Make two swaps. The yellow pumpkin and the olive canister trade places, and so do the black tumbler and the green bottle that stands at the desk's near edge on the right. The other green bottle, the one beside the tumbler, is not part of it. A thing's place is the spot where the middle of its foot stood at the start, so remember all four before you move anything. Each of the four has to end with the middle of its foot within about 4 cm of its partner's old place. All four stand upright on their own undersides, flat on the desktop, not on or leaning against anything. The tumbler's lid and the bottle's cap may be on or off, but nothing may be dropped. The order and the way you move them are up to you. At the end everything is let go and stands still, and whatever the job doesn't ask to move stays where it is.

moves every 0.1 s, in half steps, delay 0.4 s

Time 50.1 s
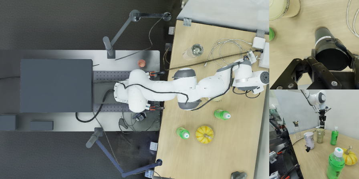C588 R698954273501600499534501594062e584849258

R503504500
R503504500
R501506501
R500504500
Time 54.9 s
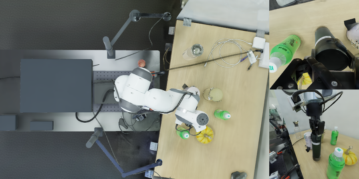C588 R609951217500600499535501594062e516822257

R489496500
R490494501
R493492504
R496492504
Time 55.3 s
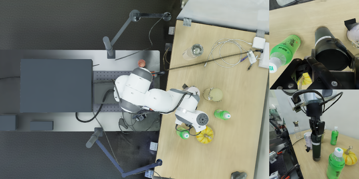C588 R608952216500600499534501594062e516822257

R497494503
hold
hold
hold
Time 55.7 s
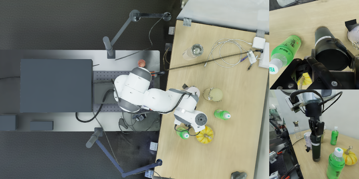C588 R607951217501600499534501594062e514822258

hold
hold
R506506497
R507510496499500499490
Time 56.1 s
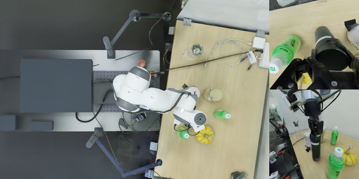C588 R607951217502600498534501594062e513822258

R509516495
R509520495
R507522496
R504522496
R503518497501500501490
R501516499
R501512499
R501510499501502501490
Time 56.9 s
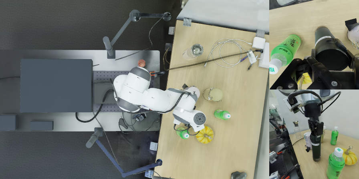C588 R607952217502600498534501594062e514822258

R503508497501502501526
R503508497501502501526
R504508499501500501526
R504508499501500501518
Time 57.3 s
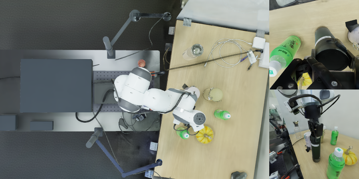C588 R607953217502600498534501594062e515822257

R504508499501500501508
R504508499
R504506499
R504504499
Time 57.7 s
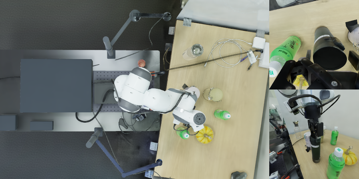C588 R606953217502600498534501594088e515822257

R504502499
hold
hold
hold
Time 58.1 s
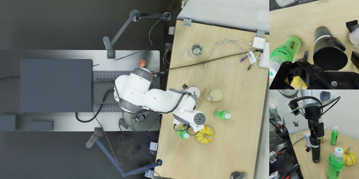C588 R607954216501600498534501594087e517822257

hold
R500498503
R501498504
R501498504
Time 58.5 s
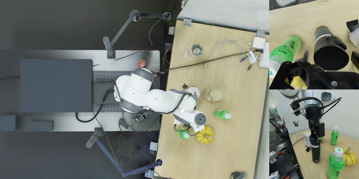C588 R607955216501600499534501594087e517822257

R501498504
R500498503
R500498503
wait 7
R500474503
R497450503
R499416490
R501392477
R499400433
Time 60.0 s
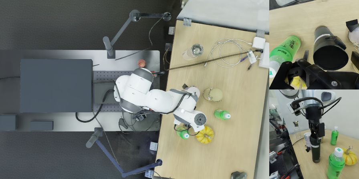C588 R608954216501600499534501594087e516822257

R495422394
R483466355
R477502331500502508500
R477530342498500510500
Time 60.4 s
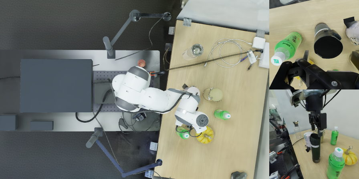C588 R610941214503600499533500594087e511822258

R482544362498500513500
R493540406497500511500
R501530442497500508500
R504520469495500507500
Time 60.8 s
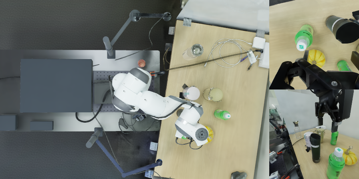C588 R607935194506600500534498594087e513822256

R502512479497500506500
R501508483
R499506484
R498506486
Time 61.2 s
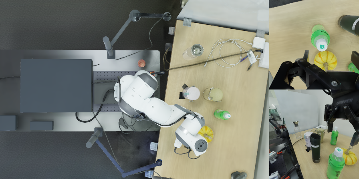C588 R606940184503600500534499594087e520822252

R498506489
R498504491
R497502494
hold
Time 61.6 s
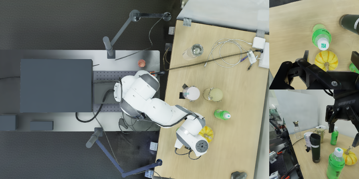C588 R607940183502600500535499594087e521822251

hold
hold
hold
hold
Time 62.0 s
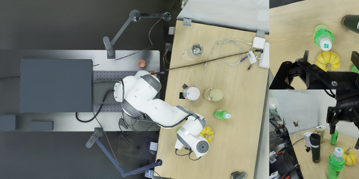C588 R607941182501600499534501594087e523822251

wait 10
R499508501500500500470
R497518503500500500470
R499540501500500500474
R499562501500500500484
R499574501500500500495
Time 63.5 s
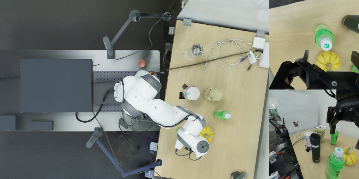C588 R607941182501600499534501594084e523822251

R500578500
R501568499
R503556497
R504542499
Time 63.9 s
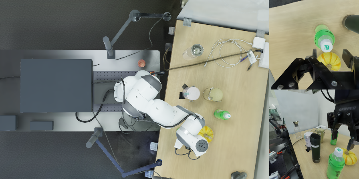C588 R606945182501600498534502594057e525822250

R504532502
R504524502
R506518503
R504514504
